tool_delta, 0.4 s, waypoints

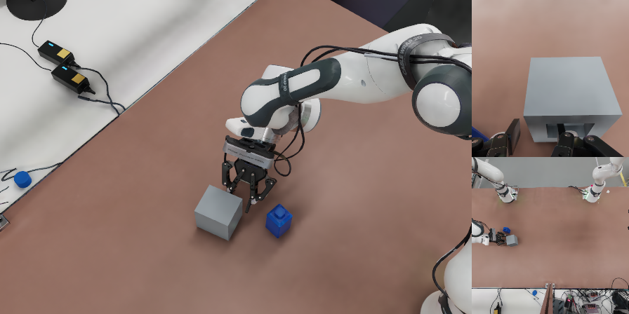R 5 1175 575, -31 71 -63, -90 0 44, 44. Camera 1227, 0 86 52, 100 0 0

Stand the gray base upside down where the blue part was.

R511501445494495514501
